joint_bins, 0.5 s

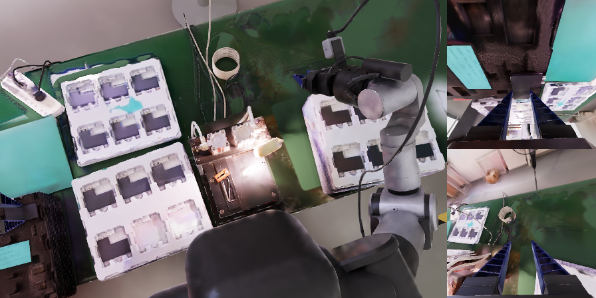R joints -20 -40 -20 -105 -58 80 -85, 485 -343 192, 69 28 -66, 10 -95 -30, 46. L joints -44 76 -29 -52 97 92 18, 367 472 142, -1 -26 -97, 100 -5 0, 40. Camera 129 -1 1085, 24 -8 -97, -31 -95 0

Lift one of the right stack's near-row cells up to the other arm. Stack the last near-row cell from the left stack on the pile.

133 120 105 138 100 167 174 112 125 137 121 122 139 130 125 108
